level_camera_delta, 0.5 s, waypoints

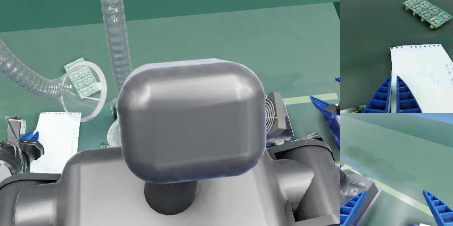R 467 949 504, -48 56 68, 81 0 58, 102. L -435 1083 414, 7 65 76, 100 -1 -9, 9. Camera 1124, 0 91 41, 100 0 0

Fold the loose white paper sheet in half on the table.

L459434599501499501491
